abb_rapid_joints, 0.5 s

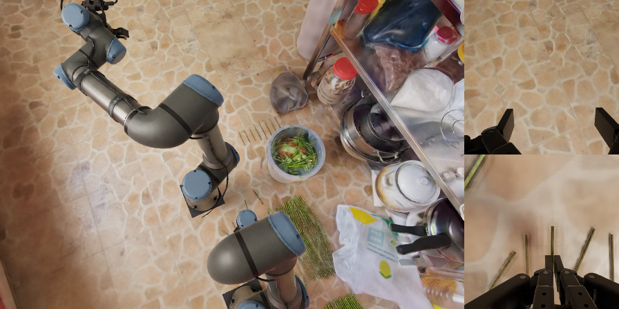R joints 1 -121 -151 1 90 154, 126 60 40, 0 0 -100, -90 -44 0, 5. L joints 26 -100 -90 -58 69 40, -77 930 490, 17 47 -87, 94 -33 0, 87. Camera 43 9 1406, 12 28 -95, 91 -41 0
T_ROB_R: MoveAbsJ [0.9,-120.6,-151.0,1.3,89.8,154.3], vmax, fine, tool0;
T_ROB_R: g_MoveTo 5.1;
T_ROB_L: MoveAbsJ [25.9,-100.2,-89.9,-57.8,69.4,39.9], vmax, fine, tool0;
T_ROB_L: g_MoveTo 87.2;

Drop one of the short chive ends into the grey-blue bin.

T_ROB_R: MoveAbsJ [-6.5,-112.0,-137.4,-20.6,89.9,146.9], vmax, fine, tool0;
T_ROB_R: g_MoveTo 4.8;
